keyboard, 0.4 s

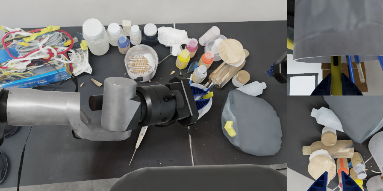R 309 680 231, -14 98 11, -72 -3 -69, 17. L 163 754 178, 78 58 24, -29 0 96, 12. Camera 885, 0 97 23, 100 0 0

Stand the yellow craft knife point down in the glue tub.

L> a4 f19 s2 z13
